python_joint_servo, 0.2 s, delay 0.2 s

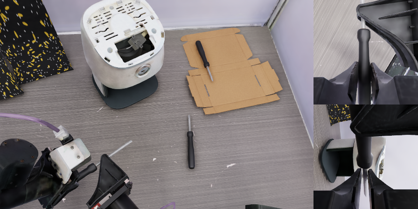R joints 79 98 36 62 38 -87, 206 74 202, 75 66 -1, 4 -3 100, 9. L joints -39 48 52 -48 11 10, 164 136 213, 42 -60 -68, -82 -58 1, 20. Camera -2 2 866, 47 -7 -88, -3 -100 7
right.servo_j([1.379, 1.710, 0.622, 1.079, 0.665, -1.521])
right.gripper.move(0.009)
left.servo_j([-0.687, 0.840, 0.911, -0.842, 0.191, 0.182])
left.gripper.move(0.020)

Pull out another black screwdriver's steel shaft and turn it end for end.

right.servo_j([1.380, 1.710, 0.619, 1.081, 0.671, -1.526])
right.gripper.move(0.036)
left.servo_j([-0.687, 0.842, 0.908, -0.838, 0.191, 0.182])
left.gripper.move(0.000)
